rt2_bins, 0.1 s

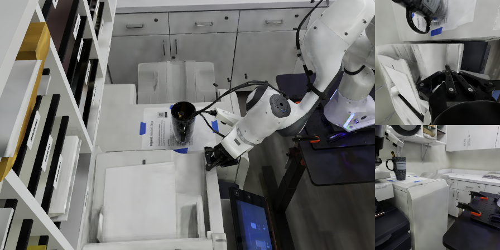R 606 280 78, 50 -5 -86, -86 7 -50, 0. Camera 746 868 1055, -7 -62 -78, -99 11 0

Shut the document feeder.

0 127 128 123 128 128 128 254
